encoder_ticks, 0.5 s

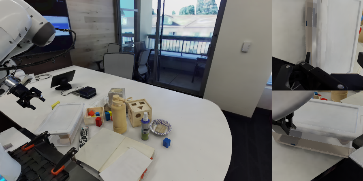R joints 5 56 60 -119 -79 93 -106, 337 361 193, 36 -48 -80, 46 -65 60, 88. Camera -10 -539 653, 78 45 -44, 49 -87 -1
2104,2681,2734,696,1147,3106,843,88

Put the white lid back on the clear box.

2089,2642,2753,685,1179,3079,824,87
